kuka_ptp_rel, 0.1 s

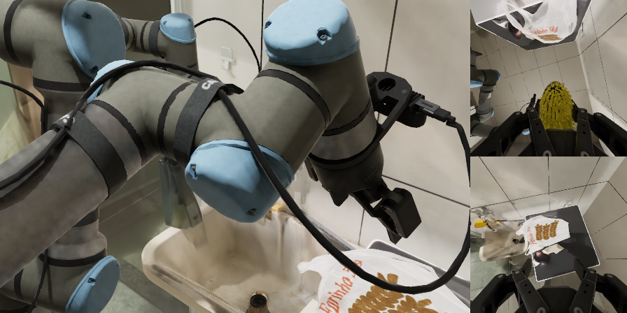R joints -72 -55 -110 -76 86 12, 384 -262 769, 49 6 -87, 8 -100 -3, 87. L joints -53 -105 -93 -156 31 9, 504 148 690, 13 -99 -7, 96 10 27, 60. Camera -40 -605 1163, 47 72 -51, 84 -54 0

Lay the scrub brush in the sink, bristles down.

R: PTP_REL {A1 0.26, A2 -2.80, A3 0.07, A4 4.00, A5 4.02, A6 -3.87}
R: GRIP(87.6)
L: GRIP(46.2)
